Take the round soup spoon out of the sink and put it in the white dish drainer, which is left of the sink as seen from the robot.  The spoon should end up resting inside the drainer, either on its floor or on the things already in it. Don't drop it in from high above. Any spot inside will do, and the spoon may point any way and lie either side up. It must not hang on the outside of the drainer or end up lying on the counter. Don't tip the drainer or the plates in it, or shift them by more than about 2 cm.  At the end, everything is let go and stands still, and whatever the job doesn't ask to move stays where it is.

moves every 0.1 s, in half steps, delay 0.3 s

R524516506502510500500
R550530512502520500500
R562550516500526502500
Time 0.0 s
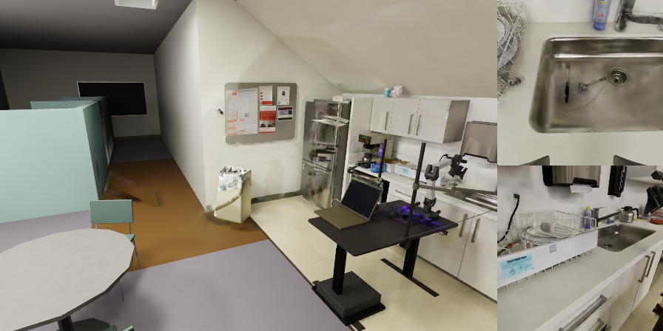C516 R999710864570566527538498407073

R566578517499532511500
R566590518499534513500
R564596515497534513500
R561602514497534513500
R559606514497534513500
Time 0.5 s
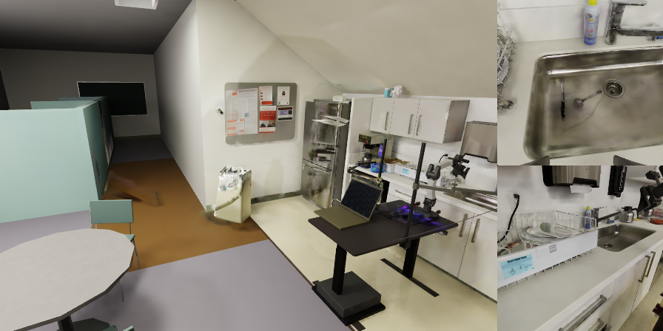C516 R999711868578559521526501403073

R557608515497534513500
R555610515497534513495
R553610516497534513495
R556604517497534511500
R538576511498526507500
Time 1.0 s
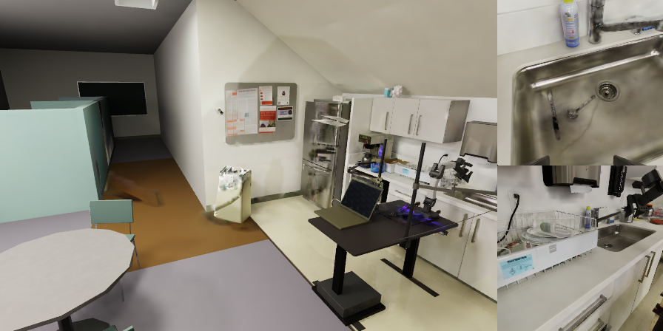C516 R999722872581559507507503400070

R541564515499526502500
R546558519500526500500
R556574525500530500500
R537572517499522504500
R535578516499522504500
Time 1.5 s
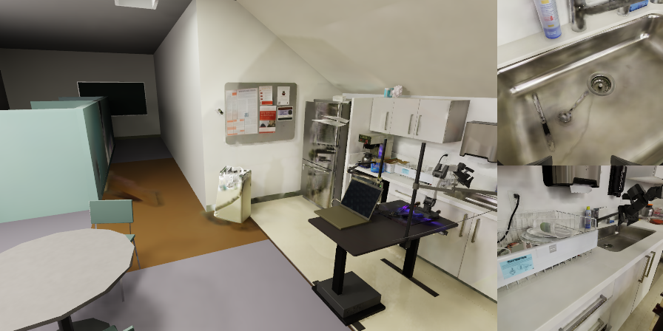C516 R999735875579561494490504401067

R542572518500524500500
R549576525500526500500
R548592527499528502500
R546600526499528502500
R538594521499526502500
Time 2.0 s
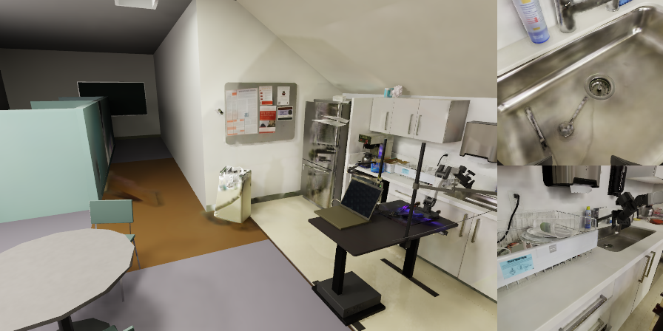C516 R999745878578560485477506403067

R536594520499524502500
R536594520499524502500
R527588518497522505500
R523594519497522505496
R521592519497520505500
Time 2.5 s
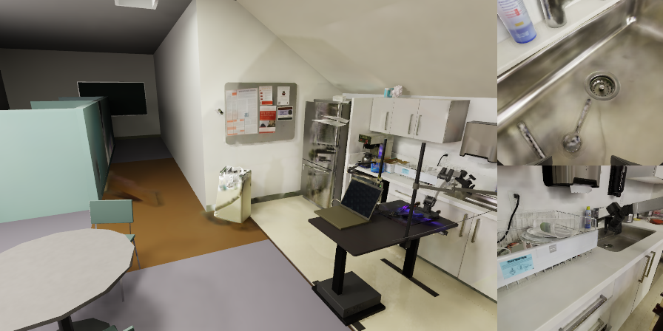C516 R999758883576559474463508408067

R519586518497518503500
R509574512497514503500
R504568509497512503500
R502564508495510505500
R500562510495508505500
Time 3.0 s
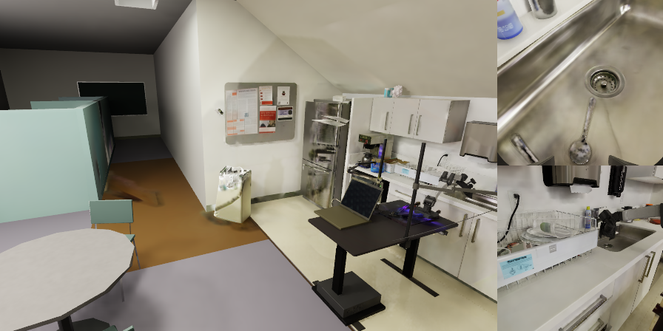C516 R999769886573560467453509412062

R498566509496508507500
R494566510494506508500
R496564509494506508500
R494562508494506508500
R494562508493506506500
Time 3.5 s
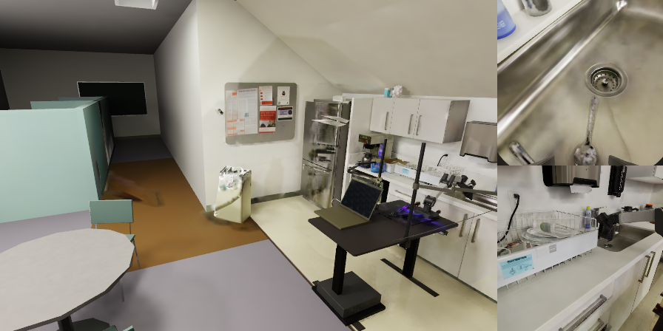C516 R999772887572559464449511415062

R493560506493504506500
R489556505494502508500
R486552503494502508500
R486548501494502508500
R486548501492502508500
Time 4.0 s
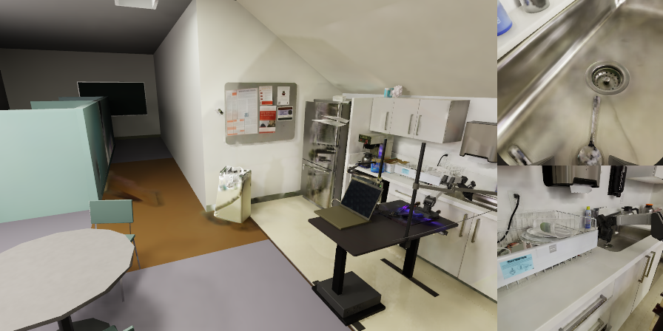C516 R999775888571559463447511416062

R486548501492502508500
R486544503494500508500
R490530502495500505500
R496512499
R497504497
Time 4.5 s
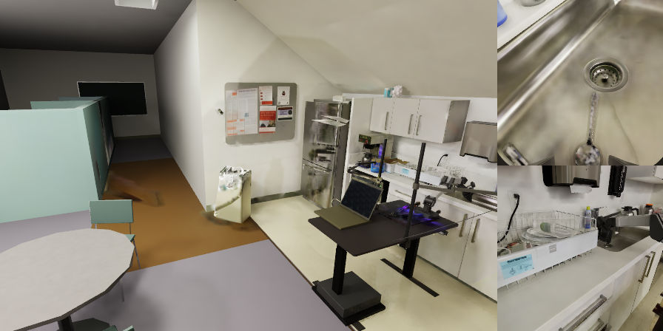C516 R999780889570560461446508416062

R499502496
hold
hold
hold
hold
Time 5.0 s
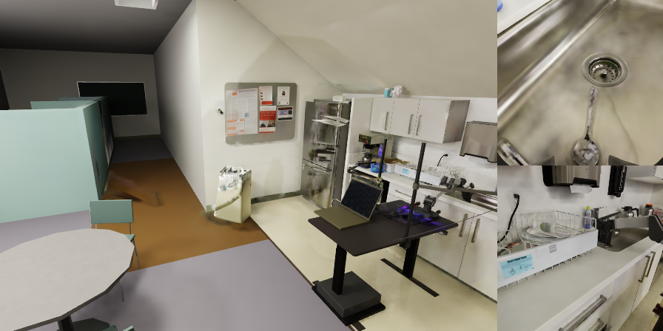C516 R999781889569560460446507416062

hold
hold
R500504498
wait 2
R502530493495504497500
R504552491491506496500
R501558489489506497500
R501558489489504499500
R504550493494504500500
R505540497
R508530498497502497500
R513510501500500494500
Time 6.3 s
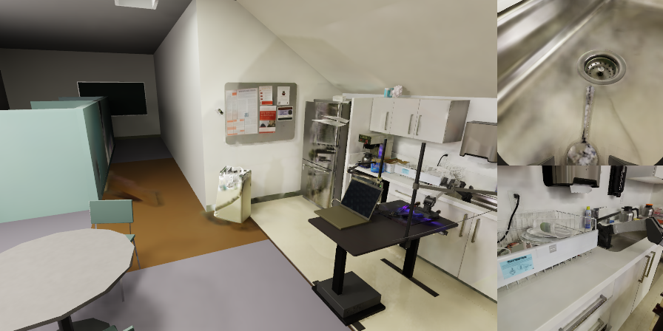C516 R999791887569557455443504418062

R513502501
R506508499
R503514497
R503518497
R501522496
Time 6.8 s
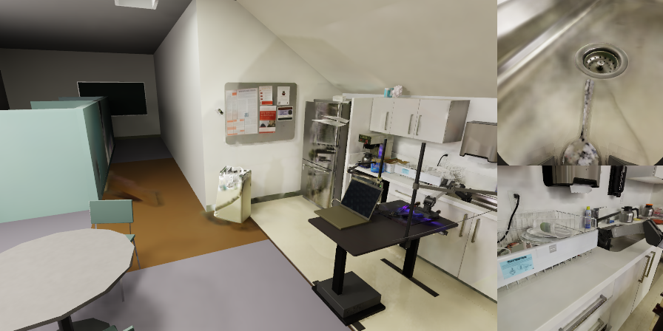C516 R999796887570556455443505418062

R501520496
R501516496
R501512496
R501510498
R501508498
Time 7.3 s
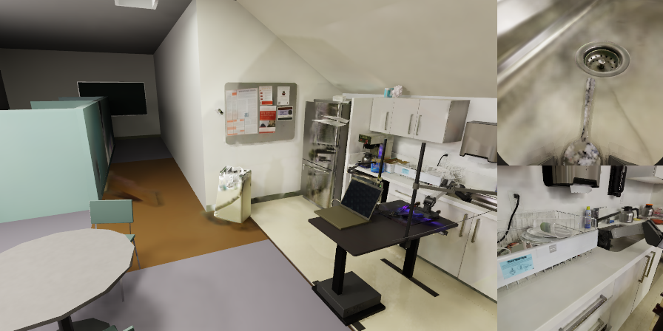C516 R999797887570556455443505418062

R501508498
R501506498
R501504498
hold
hold
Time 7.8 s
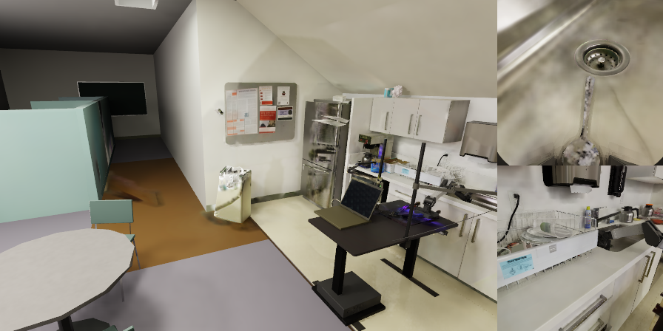C516 R999799887570556455443504418062

hold
hold
R502498500500500500482
R502498500500500500482
R502498500500500500493
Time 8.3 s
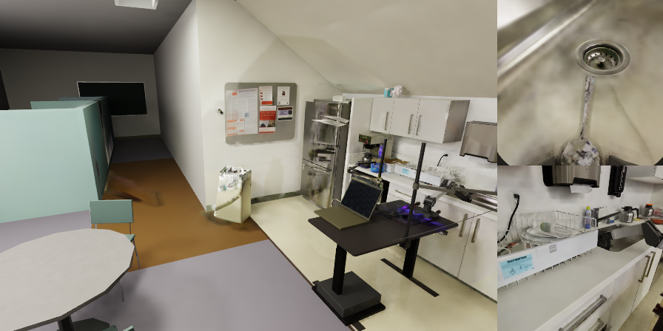C516 R999799887570556455443504418062

hold
R500496502
R500496502
R502496501
R502496501500500500484
